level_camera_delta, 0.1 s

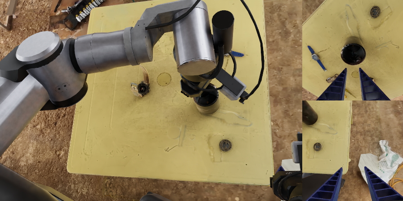R 143 727 42, -2 87 50, 100 1 2, 49. L -54 694 260, 0 100 0, -63 0 -78, 29. Camera 858, -26 92 30, 96 28 0

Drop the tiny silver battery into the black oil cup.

done
